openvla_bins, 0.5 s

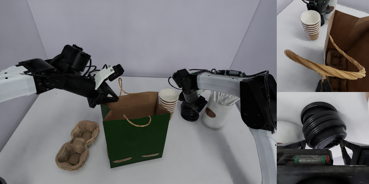R 270 60 866, 34 38 86, -69 -52 51, 76. L -80 21 599, 71 32 63, 37 59 -72, 2. Camera 676, 3 -75 -66

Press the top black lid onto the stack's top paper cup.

124 93 124 126 126 127 203 128 128 128 128 128 128 3
